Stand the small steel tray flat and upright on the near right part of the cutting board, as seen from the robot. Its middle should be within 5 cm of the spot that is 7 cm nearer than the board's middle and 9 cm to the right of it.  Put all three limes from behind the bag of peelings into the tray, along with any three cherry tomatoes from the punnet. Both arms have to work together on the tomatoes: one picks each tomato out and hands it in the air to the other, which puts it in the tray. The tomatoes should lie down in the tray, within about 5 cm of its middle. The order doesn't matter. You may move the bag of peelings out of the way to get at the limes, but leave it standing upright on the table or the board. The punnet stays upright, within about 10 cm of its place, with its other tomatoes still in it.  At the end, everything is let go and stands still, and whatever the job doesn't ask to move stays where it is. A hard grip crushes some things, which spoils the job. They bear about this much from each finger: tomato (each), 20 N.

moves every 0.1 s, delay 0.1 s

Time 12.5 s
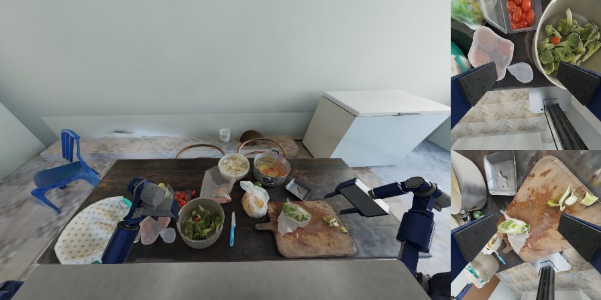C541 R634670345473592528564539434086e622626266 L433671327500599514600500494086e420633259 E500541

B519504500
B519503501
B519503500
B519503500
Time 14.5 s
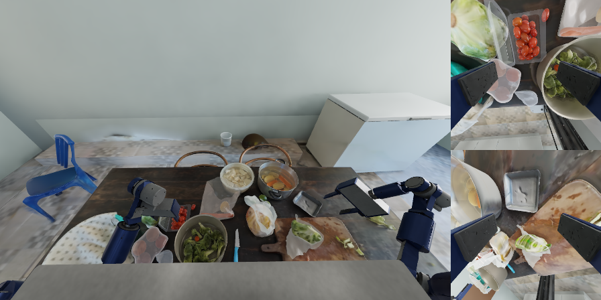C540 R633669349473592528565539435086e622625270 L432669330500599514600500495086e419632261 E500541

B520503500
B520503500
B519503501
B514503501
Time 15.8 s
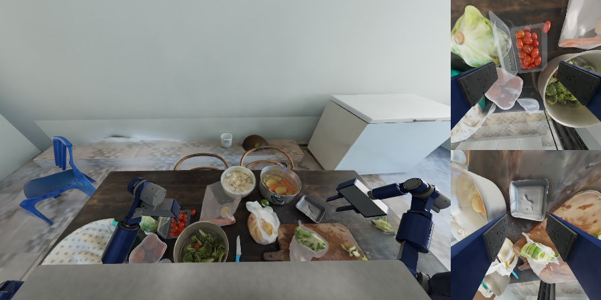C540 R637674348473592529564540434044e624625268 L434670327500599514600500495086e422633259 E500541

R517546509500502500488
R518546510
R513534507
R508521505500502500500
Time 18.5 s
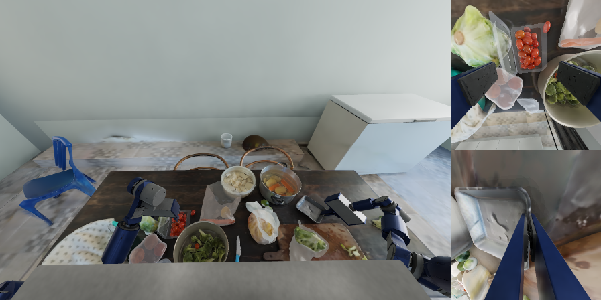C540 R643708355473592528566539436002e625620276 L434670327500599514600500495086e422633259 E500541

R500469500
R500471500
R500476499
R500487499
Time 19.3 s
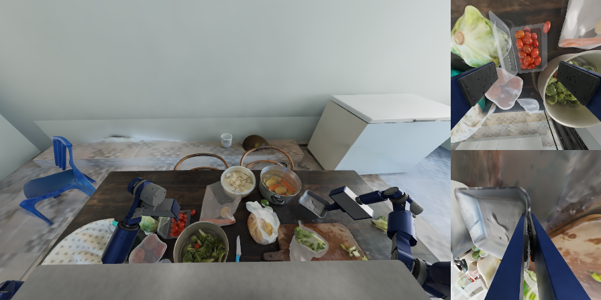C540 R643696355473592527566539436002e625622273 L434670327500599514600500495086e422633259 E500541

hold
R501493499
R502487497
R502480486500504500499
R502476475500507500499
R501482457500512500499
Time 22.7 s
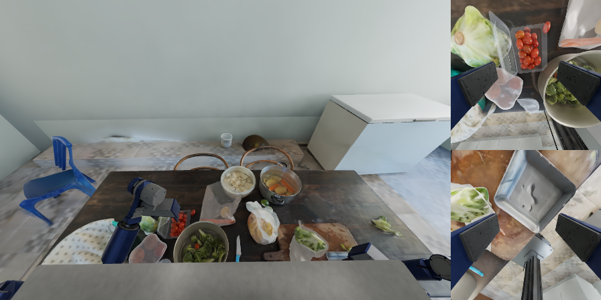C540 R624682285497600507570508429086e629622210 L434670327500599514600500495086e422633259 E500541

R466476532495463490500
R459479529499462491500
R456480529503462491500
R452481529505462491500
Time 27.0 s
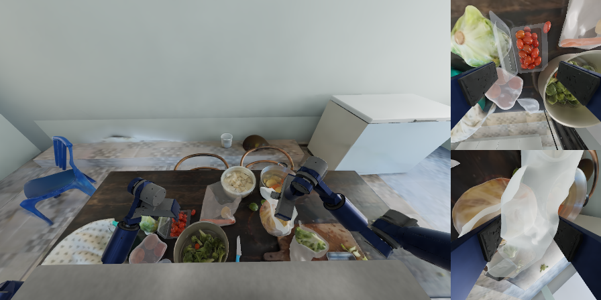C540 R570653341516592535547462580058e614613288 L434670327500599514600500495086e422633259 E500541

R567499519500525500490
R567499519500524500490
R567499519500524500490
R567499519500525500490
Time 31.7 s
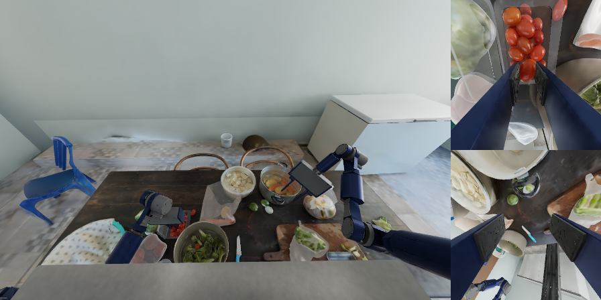C540 R571661352445583495560536429060e595617290 L439689330511599512599489500020e421634253 E500541

R431502484495523527492 L546462520507507474500
R434504485495522525492 L555469520508507471500
R436504487495521523492 L561474519509507471500
R448505491497515518495 L565482513507507474500
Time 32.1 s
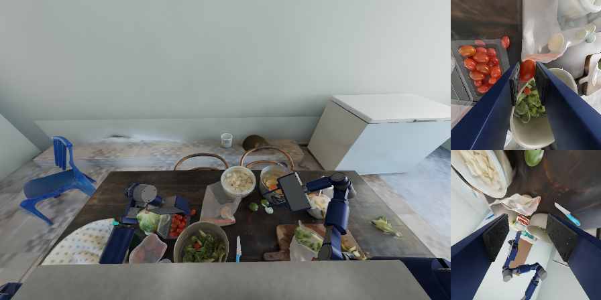C540 R547662346422561510524545414050e578626276 L458676338545587519589456488020e423633255 E500541

R459507494498510512500 L567488509506506476500
R475507498499506506500 L568491507506505478500
R486505500499502502500 L568493505506505479500
R495503501 L569493505505505479500
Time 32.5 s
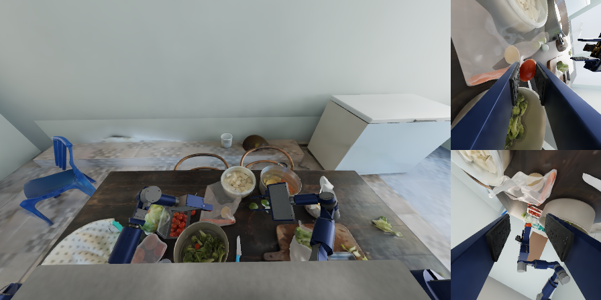C540 R532665344415549519505544410047e564627266 L486672342574564521567431474020e429632255 E500541

L569493505505505479500
L564492505505505481500
L560492505504504482500
L545493505503503486500
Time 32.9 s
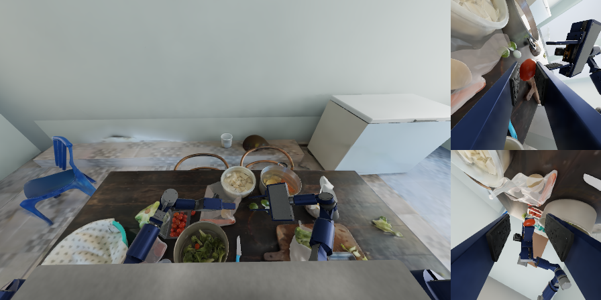C540 R532665344415549519505544410047e564627266 L517669344592535518539416462019e434629259 E500541

L531494504502502490500
L516496503502501495500
L505499502
hold
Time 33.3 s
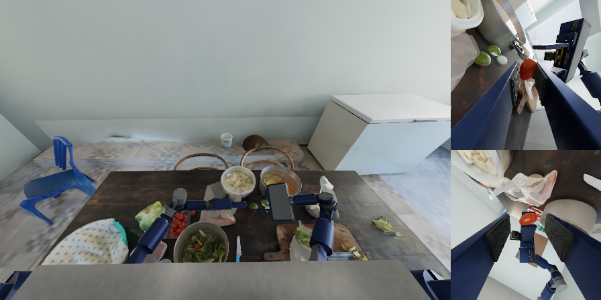C540 R532665344415549520505544410047e564627266 L525668345595527517531414459019e436626265 E500541

hold
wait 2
R498501500500500500495
R496502501500500500495
R491504502500500500494
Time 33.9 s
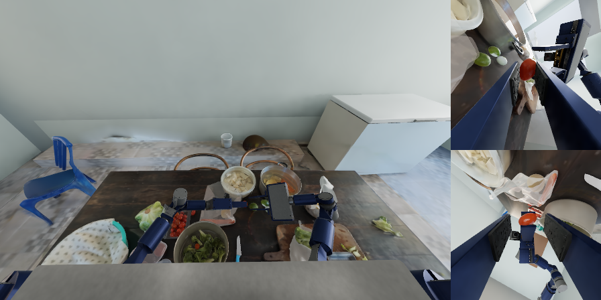C540 R531666344415549520505544410044e564627266 L526668345595527517531414459019e436626265 E500541

R488506503
R487506503
R487506502
R490505501
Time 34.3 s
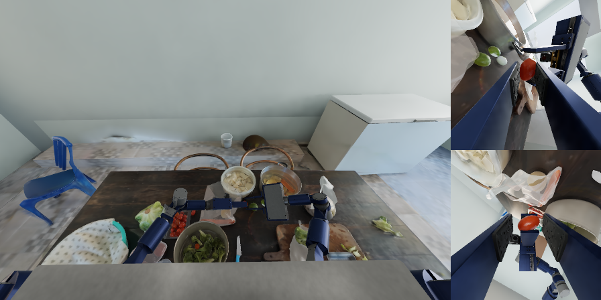C540 R526668346415549520505544410040e562626266 L526668345595527517531414459019e436626265 E500541

R494503501
R498502501500500500495
R499500500500500500495
R500500500500500500492
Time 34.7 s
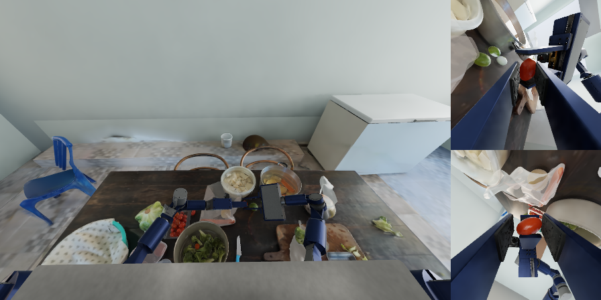C540 R524669346415549520505544410036e561626266 L526668345595527517531414459019e436626265 E500541

R500500500500500500492
R500500500500500500493
R500500500500500500495
hold
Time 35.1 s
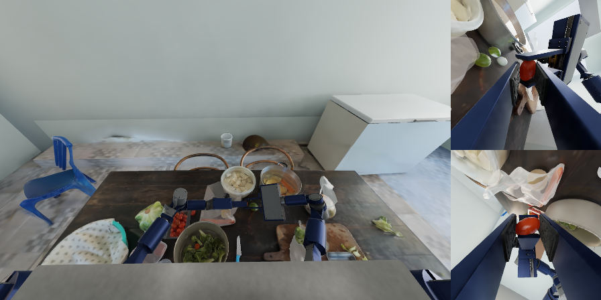C540 R524669346415550520505544410029e561626266 L526668345595527517531414459019e436626265 E500541

hold
hold
L499499499500500500516
L497499499500500500516
R504498499 L486497498500501500506
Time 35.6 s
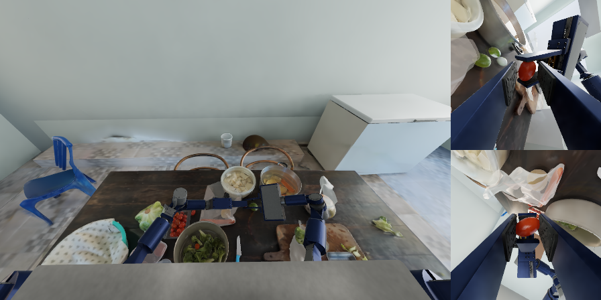C540 R524669346415550520505544410028e561626266 L525667345595526517531414459032e435626265 E500541

R508496498 L475495497500502501500
R521495492499501498500 L458497496503508506500
R532495486498502495500 L446499496506514510500
R546500477496502491500 L439503500510521515500
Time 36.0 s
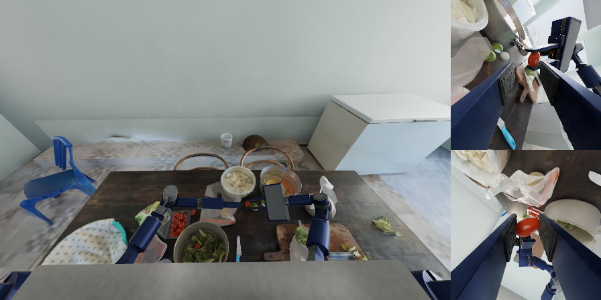C540 R531667343417552520506543410028e564628264 L509666343594533507532418453035e426626269 E500541

R555503471495503488500 L437507501512527519500
R560506468495504485500 L435508504513529521500
R560508466494504484500 L435508505513530521500
R560510466493504484500 L436509504513530521500
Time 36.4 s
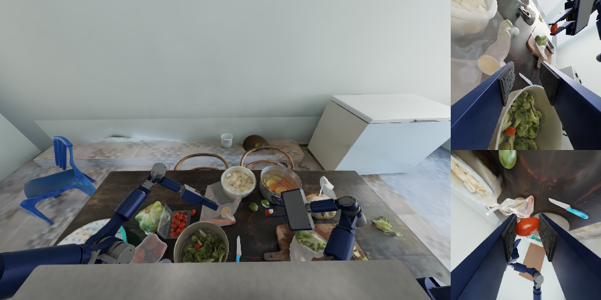C540 R553668332428567520508536407028e571631259 L486670342580556481529436429035e413618285 E500541

R560510466493504484500 L436509504513530521500
R561509465494504484500 L442512500513530522500
R561509465494504484500 L448514497513530522500
R561510466493504484500 L456519492512531521500
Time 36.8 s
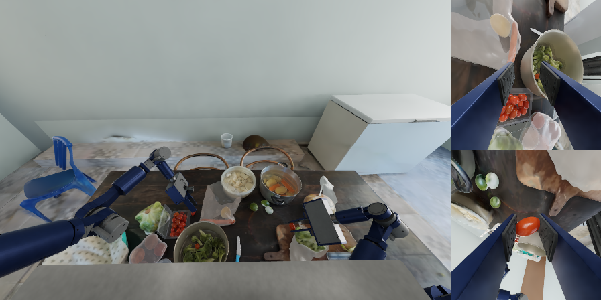C540 R582673317450585516510524403028e583636251 L458676341539585465505460408035e407605299 E500541

R561511466493504484500 L461522489512531521500
R560512466494504484500e523503481 L468525489511527519500
R560514466494504484500e521502479 L473530489510523516500
R560515467493504484500 L481531492506515510500
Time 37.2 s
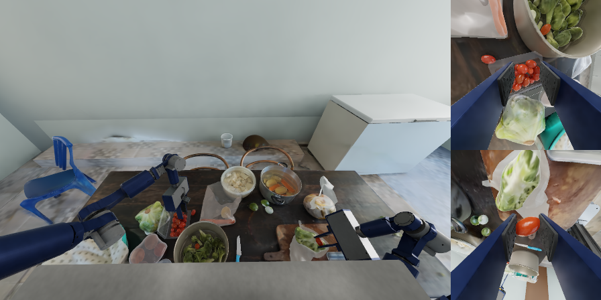C540 R604677305469594511508514401028e593637245 L446684337504595470479472406035e408606298 E500541

R560515467493504484500 L489531494503509506500
R557517468494504485500 L495524498502504503500
R555519469494503487500 L499516500
R545519475496502491500 L501508500
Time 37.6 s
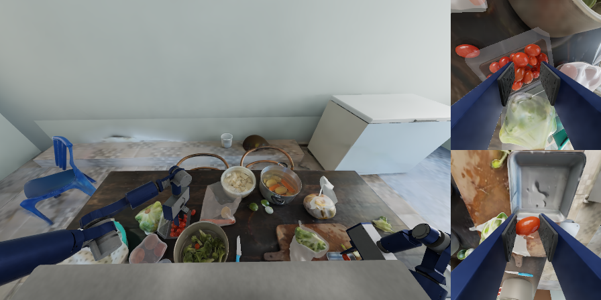C540 R629684292492600504505504400028e601637235 L441696335492596475470474408035e408610295 E500541

R535519481498502493500e515496478
R521515488499501497500e512496483
R512510494
R504505498
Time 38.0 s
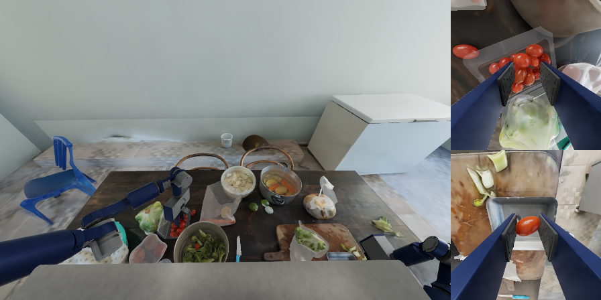C540 R643692285500600501502501400028e606636227 L441697335492597475470474408035e409610295 E500541

hold
hold
hold
R500505500
R501511500
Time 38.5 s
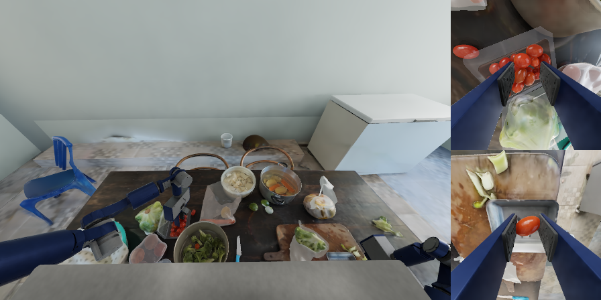C540 R643692285500600501502501400028e606636227 L441697335492597475470474408035e409611295 E500541

R501518500 L500503500502501500500
R501523500 L501506500504503500500
R501523500 L502511499506505500500
R500520500499500499500e502499496 L502514499507506500500
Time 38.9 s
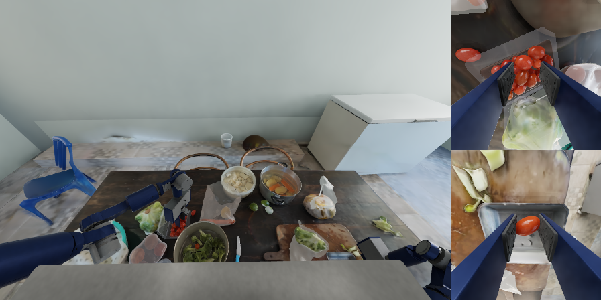C540 R644701285500600501502501400028e605636226 L442699335492598481466479408035e408613293 E500541

R500513500e503499497 L501516498505505500500
R500507500 L500515498503503500500
R500503500 L500511498
L499509498e505506493
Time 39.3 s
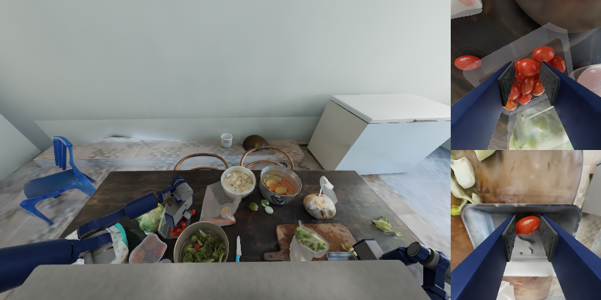C540 R644705285501600501502501400028e605636225 L444704335492599487461485409035e406616290 E500541

R500496500500500500511 L498506498e505506493
R500492500500500500511 L498504498
R499477501 L500502499500500500495
R498464502500500501500 L499501499500500500495
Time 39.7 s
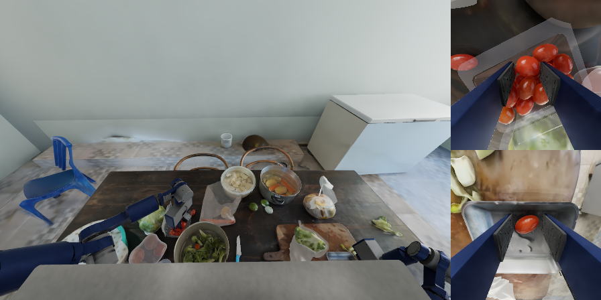C540 R643702285501600500503500400038e606636226 L442706335491599488462485409034e408617288 E500541

R487458508502499504500 L500500499500500500492
R476456514503498507500 L500500499500500500492
R462464522504497510508e507501518 L500498499500500500494
R452471528506497513508e500501521 L501495501
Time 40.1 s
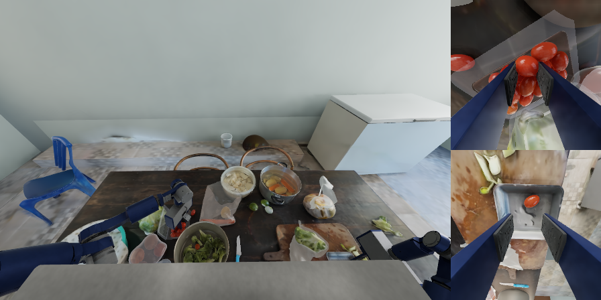C540 R635686289493600503505503400041e608636231 L442707335491599487462485409026e407618288 E500541

R446475531506496515500 L502482501
R443477532506496516500 L503471502
R442479533507496516500 L508462504497495496500
R442480533507496515500 L512457505495490493500
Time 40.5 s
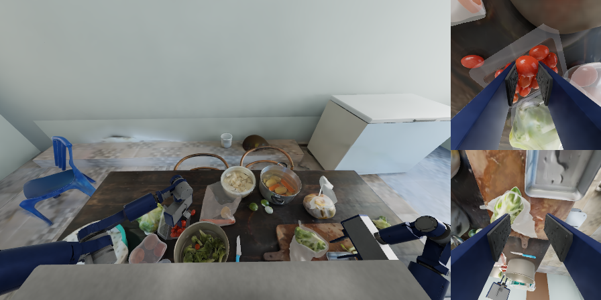C540 R613675301471595510508513401046e605637241 L444698335492599486462484409025e407616289 E500541

R441483533506496515500 L521461509492482487500
R440486534506496516500 L528467510488476483500
R440489535506496516500 L534471511486473480500
R440491535507496516500 L537473512486471479500
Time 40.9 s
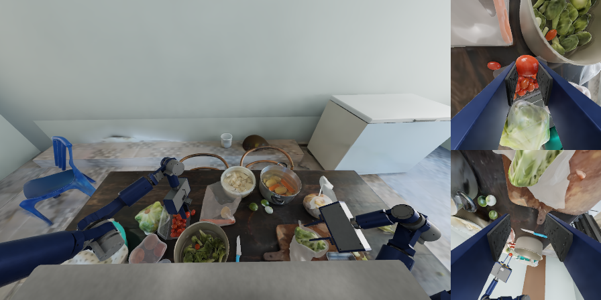C540 R588669315450585515510523403046e593637251 L453683338518595474486476404025e408611294 E500541

R439492535507496516500 L543478510486471479500
R439492535506496516500 L549481508486471479500
R440492535506496516500 L558485505486471479500
R440491535506496516500 L564490503486472479500
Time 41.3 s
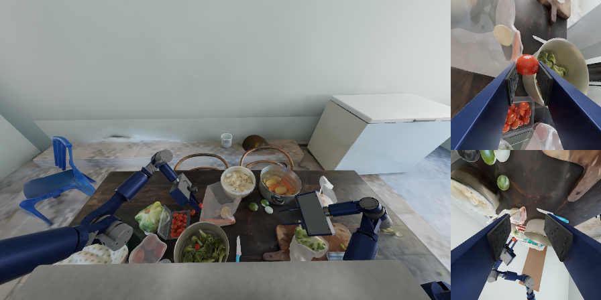C540 R559666331428567519508535407046e580634258 L475673344562574475520454414025e413612292 E500541

R443494531505497514500 L568493500486472479500
R447497528505497512500 L569493500486472480500
R458501521504498509500 L569494499486473480500e540522458
R468503514502499506500 L568493499486472479500e545517454
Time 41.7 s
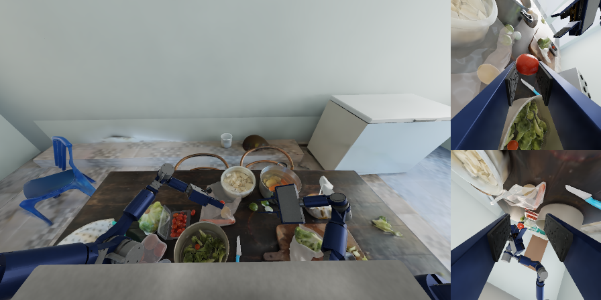C540 R539665341417553520505542410046e572631263 L500670345586551491533433434025e423620282 E500541

R482503507 L558494499487476482500
R491503503 L548496498490481486500
R497502501 L530497499494488491500
L517498498496494495500
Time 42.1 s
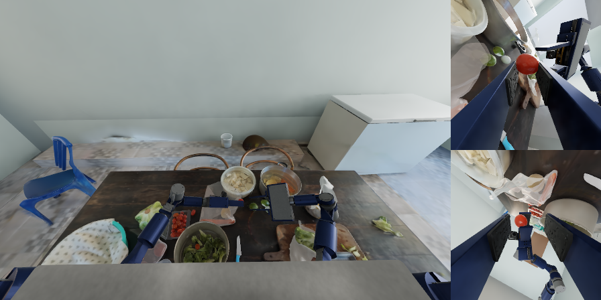C540 R532665344415549520504544410046e569629264 L523668345595529514532416456025e438624267 E500541

L506499500498497498500
hold
hold
hold
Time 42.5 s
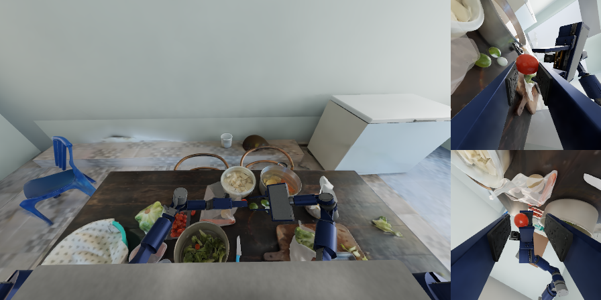C540 R532666344415549520504544410046e570629265 L526668345595527518532414459025e441624265 E500541

hold
R499500502501496498495
R497499503503492497495
R496499507505483494500
R494499510507476491500
R496497512508476491500
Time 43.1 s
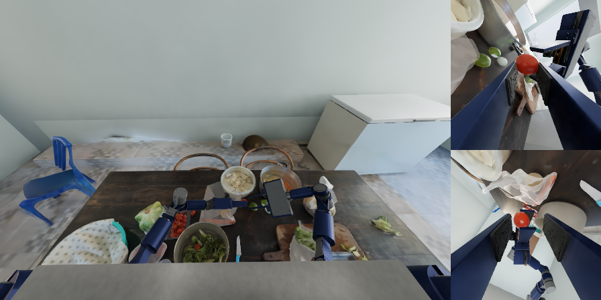C540 R529665347417555504528549417042e575626274 L526668345595527518532414460025e441624265 E500541

R496498510507477492500
R498498507505485494500
R499498505503492497500
R499500502501497499500
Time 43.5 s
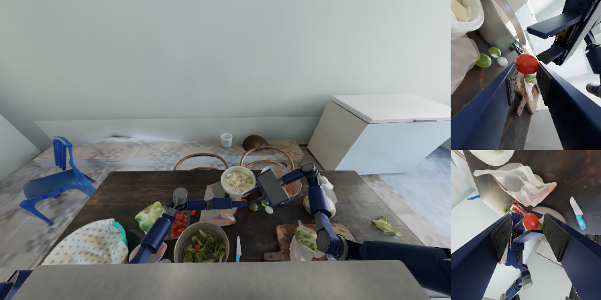C540 R527664350422562490550552430042e580619287 L525668345595527518532414460025e441624265 E500541

hold
hold
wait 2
R499501499500500500495
R498502499500500500495
